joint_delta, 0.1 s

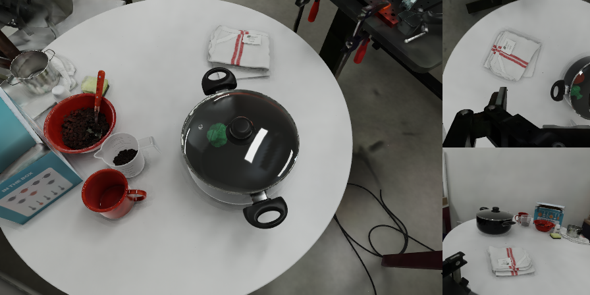R joints -5 -20 -8 -138 3 114 1, 412 -74 451, -5 12 -99, 25 96 10, 89. Camera 827 430 661, -24 -38 -89, -85 53 0

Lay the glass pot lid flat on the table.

R525557524506517556518500
